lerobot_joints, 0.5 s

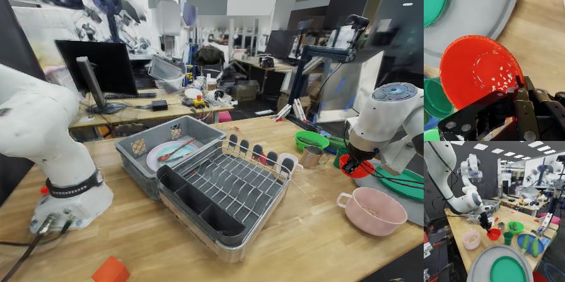R joints -16 21 12 -138 -67 154 37, 489 -56 92, 13 -34 -93, -30 88 -37, 4. Camera 193 573 520, 80 -25 -55, -28 -96 2
{"j1.pos": -16.3, "j2.pos": 21.3, "j3.pos": 11.6, "j4.pos": -137.8, "j5.pos": -67.3, "j6.pos": 154.3, "j7.pos": 37.3, "grip.pos": 5}

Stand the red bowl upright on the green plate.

{"j1.pos": -17.6, "j2.pos": 20.9, "j3.pos": 13.0, "j4.pos": -138.2, "j5.pos": -65.3, "j6.pos": 153.6, "j7.pos": 35.0, "grip.pos": 0}
